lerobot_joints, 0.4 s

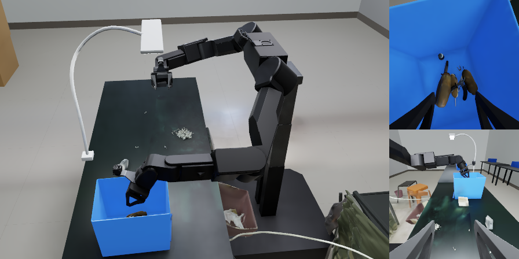R joints -51 48 58 -80 -57 64 -7, 422 -132 263, 1 100 -4, 100 -1 0, 54. L joints 43 -51 -28 63 58 -17 -66, 552 475 164, 49 -11 -87, -21 -98 1, 54. Camera 432 1384 1056, -9 -82 -56, -99 11 0
{"right_j1.pos": -50.6, "right_j2.pos": 48.1, "right_j3.pos": 58.3, "right_j4.pos": -79.9, "right_j5.pos": -57.4, "right_j6.pos": 64.0, "right_j7.pos": -6.9, "right_grip.pos": 54, "left_j1.pos": 43.0, "left_j2.pos": -51.1, "left_j3.pos": -27.9, "left_j4.pos": 62.9, "left_j5.pos": 57.9, "left_j6.pos": -17.3, "left_j7.pos": -65.8, "left_grip.pos": 54}

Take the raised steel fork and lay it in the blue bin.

{"right_j1.pos": -50.6, "right_j2.pos": 48.1, "right_j3.pos": 58.3, "right_j4.pos": -79.9, "right_j5.pos": -57.4, "right_j6.pos": 64.0, "right_j7.pos": -6.9, "right_grip.pos": 55, "left_j1.pos": 44.1, "left_j2.pos": -57.4, "left_j3.pos": -24.5, "left_j4.pos": 73.2, "left_j5.pos": 64.7, "left_j6.pos": -15.8, "left_j7.pos": -75.5, "left_grip.pos": 55}
